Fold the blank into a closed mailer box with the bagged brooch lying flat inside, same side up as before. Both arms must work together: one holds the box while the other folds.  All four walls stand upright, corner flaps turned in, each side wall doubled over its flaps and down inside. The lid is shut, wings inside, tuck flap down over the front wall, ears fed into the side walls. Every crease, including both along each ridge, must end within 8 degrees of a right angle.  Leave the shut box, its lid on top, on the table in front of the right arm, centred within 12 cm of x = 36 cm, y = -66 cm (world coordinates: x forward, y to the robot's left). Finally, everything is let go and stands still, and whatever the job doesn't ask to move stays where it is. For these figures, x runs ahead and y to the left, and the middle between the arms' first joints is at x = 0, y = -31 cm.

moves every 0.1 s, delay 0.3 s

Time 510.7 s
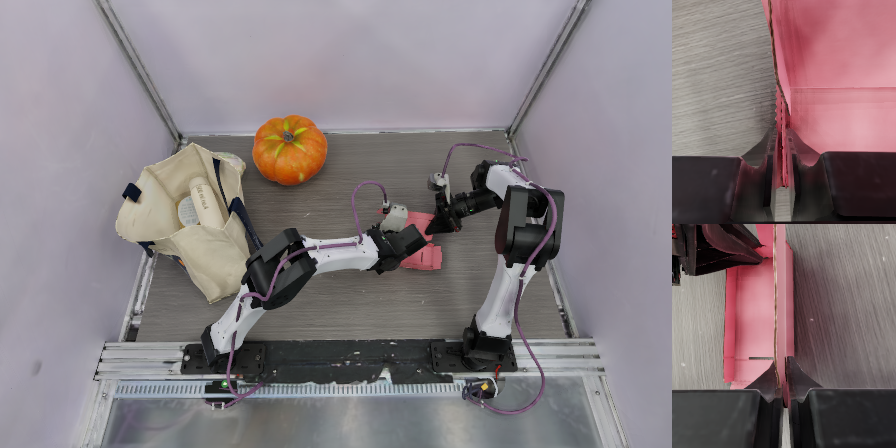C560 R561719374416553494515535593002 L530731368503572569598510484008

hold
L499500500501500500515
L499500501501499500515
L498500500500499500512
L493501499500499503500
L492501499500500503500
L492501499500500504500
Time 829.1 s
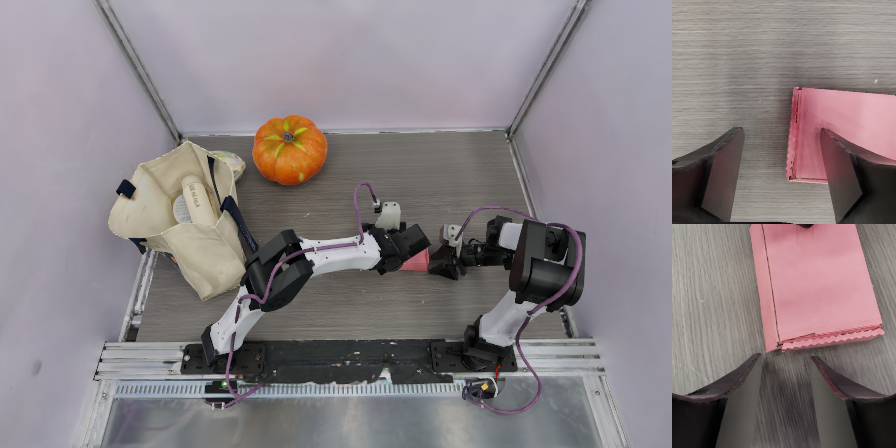C560 R564731354414548518520500598040 L530726367497570572600500504065

R501502508 L499513497497502502500
R501502509 L499513497497502502500
R500502508 L499513497497502502500
R499502506 L499513497497502502500
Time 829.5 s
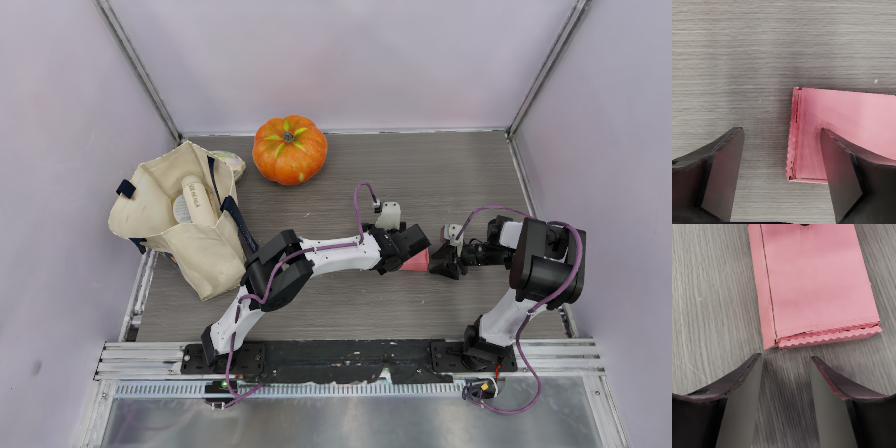C560 R564731355414548518520500598040 L530726367497570572600500504065

R498501506 L499513497497502502500
R498501506 L499513497497502502500
R497501505 L499513497497502502500
R496501505 L499513497497502502500
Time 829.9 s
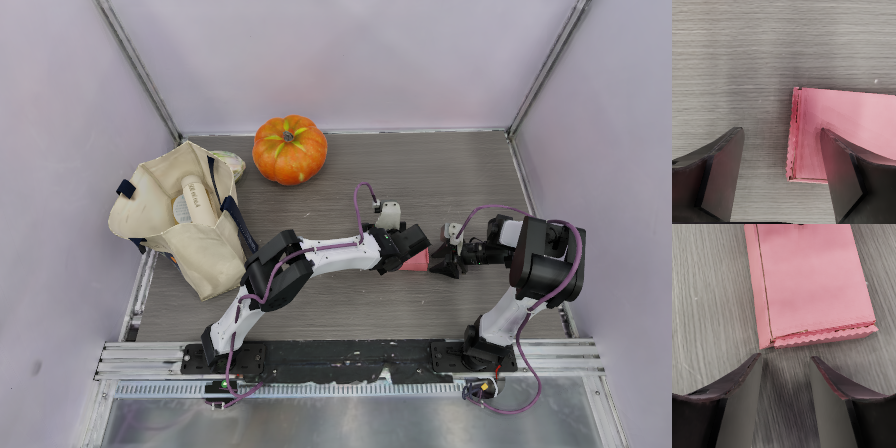C560 R565731356414548518520500598040 L530726367497570572600500504065

R495501504 L499513497497502502500
R495501504 L499513497497502502500
R496501503 L499513497497502502500
R497501503 L499513497497502502500
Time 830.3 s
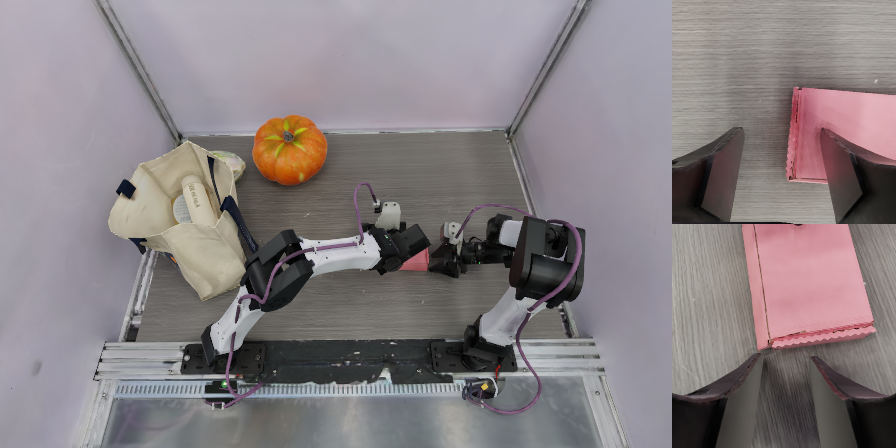C560 R564731356414548518520500598040 L530726367497570572600500504065

R497501502 L499513497497502502500
R497501502 L499513497497502502500
R497501501 L499513497497502502500
R498500501 L499513497497502502500
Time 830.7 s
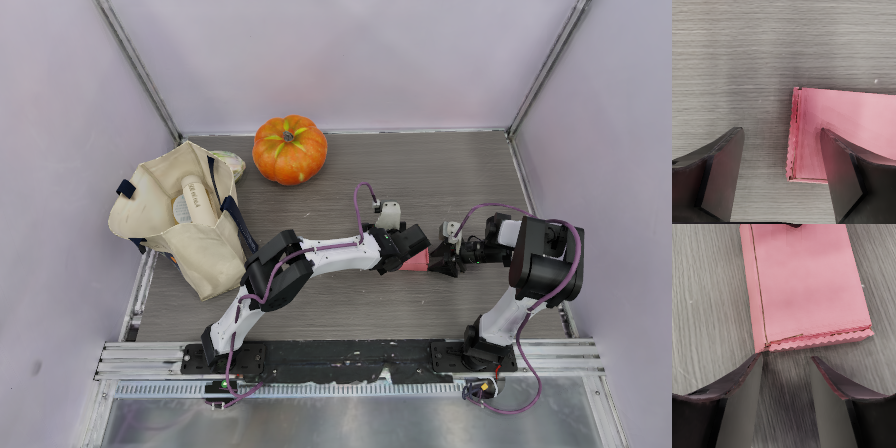C560 R564731357414548518520500598040 L530726367497570572600500504065

L499513497497502502500
L499513497497502502500
L499513497497502502500
L499513497497502502500
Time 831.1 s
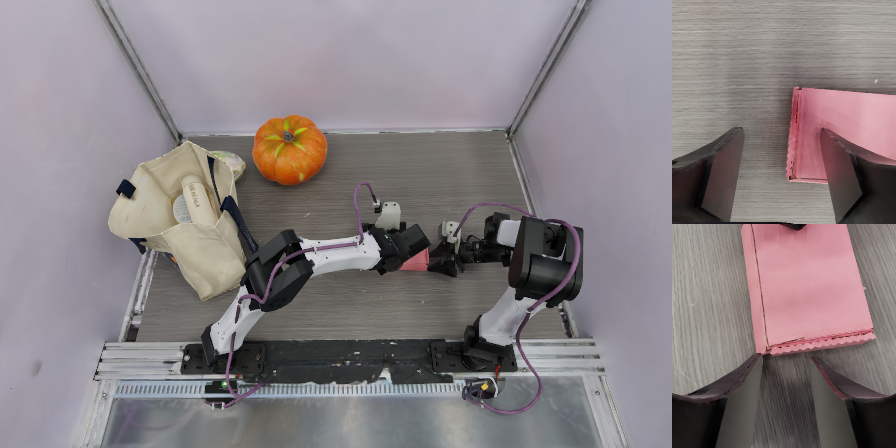C560 R563731357414548517520501598040 L530726367497570572600500504065

L499513497497502502500
L499513497497502502500
R501501501 L499513497497502502500
R502501501 L499513497497502502500
R503500501 L499513497497502502500
R504499502 L499513497497502502500
R504499503 L499513497497502502500
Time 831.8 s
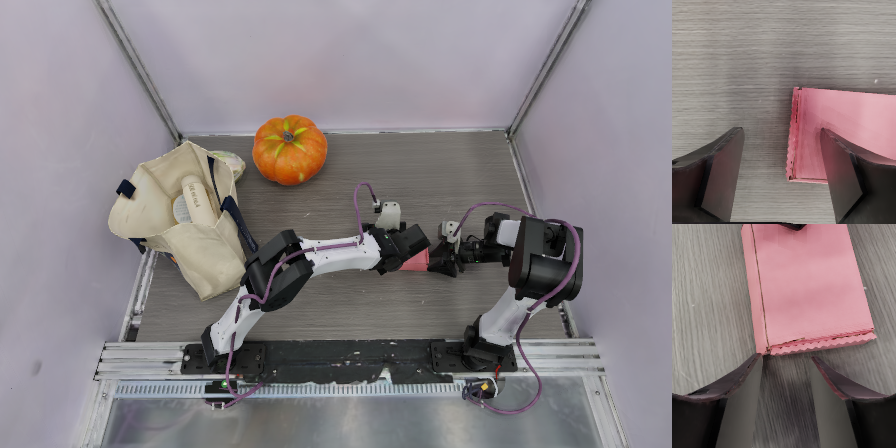C560 R563731357414548517520502598040 L530726367497570572600500504065

R504499502 L499513497497502502500
R503500501 L499513497497502502500
R503499502 L499513497497502502500
R501499501 L499513497497502502500
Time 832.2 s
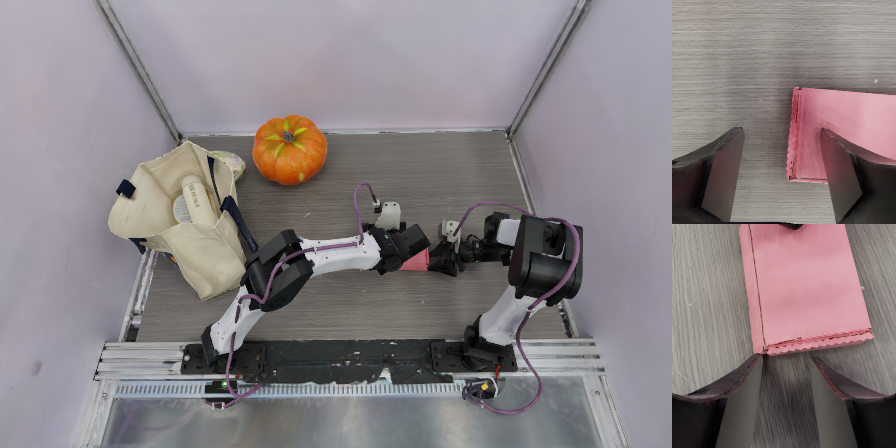C560 R563731357414548517520501598040 L530726367497570572600500504065

R500499501 L499513497497502502500
R499499500 L499513497497502502500
L499513497497502502500
R499499500 L499513497497502502500
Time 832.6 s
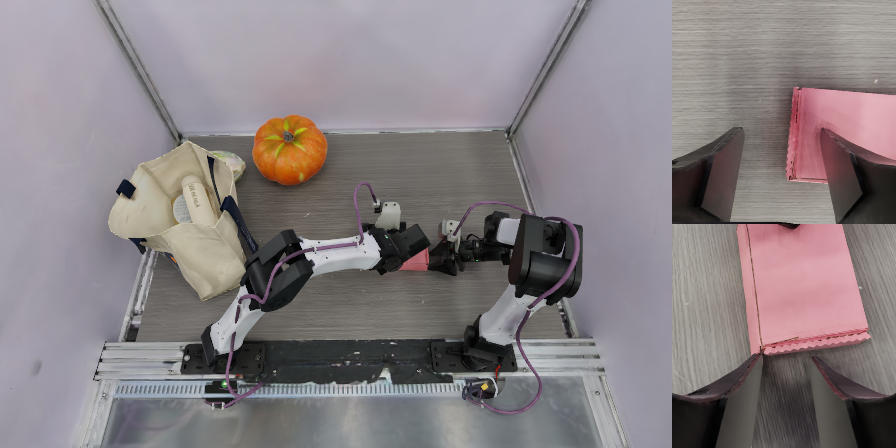C560 R564731358414548517520501598040 L530726367497570572600500504065

R498499500 L499513497497502502500
R498499500 L499513497497502502500
L499513497497502502500
R499499499 L499513497497502502500
